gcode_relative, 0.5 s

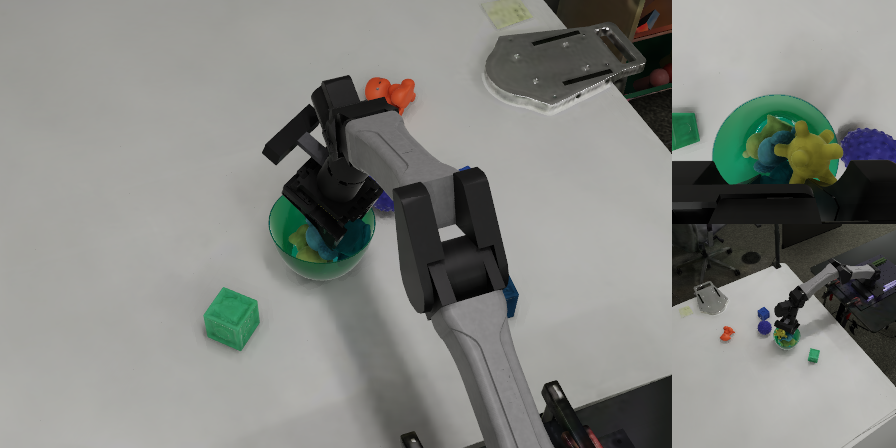R 559 -7 82, 32 17 -93, 53 -85 3, 49. Camera -218 304 1105, 60 -23 -77, -36 -93 0

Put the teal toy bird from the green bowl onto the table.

G91 G1 X-6.1 Y1.9 Z45.2 A-0.2 B-1.5 C0.0 S43.4
